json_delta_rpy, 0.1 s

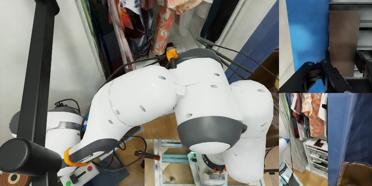R 632 -2 165, 1 0 -100, -61 80 -1, 45. Camera 322 146 968, 1 -45 -89, -100 -2 0

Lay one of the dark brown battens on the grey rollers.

{"arm": {"grip": 0.06}}
